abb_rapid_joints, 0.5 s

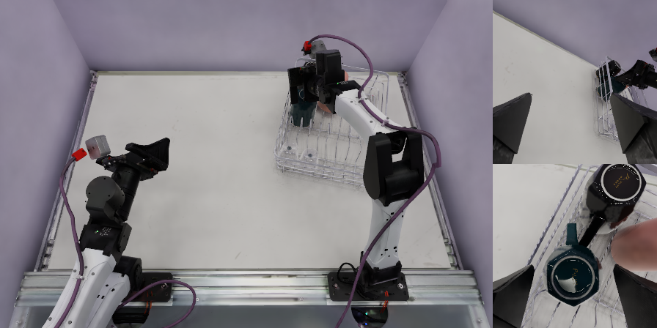R joints 13 118 96 -16 0 0, 547 -174 152, 77 18 -62, 23 -97 0, 88. L joints -9 31 18 15 -1 -39, 285 240 254, 99 -14 3, -13 -76 63, 88. Camera -165 16 968, 49 -1 -87, 0 -100 1
T_ROB_R: MoveAbsJ [13.3,117.6,95.6,-15.7,0.1,-0.1], vmax, fine, tool0;
T_ROB_R: g_MoveTo 88.4;
T_ROB_L: MoveAbsJ [-8.8,31.1,18.4,14.7,-1.0,-39.3], vmax, fine, tool0;
T_ROB_L: g_MoveTo 88.4;

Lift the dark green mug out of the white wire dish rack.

T_ROB_R: MoveAbsJ [13.2,119.4,94.8,-15.4,-0.1,0.1], vmax, fine, tool0;
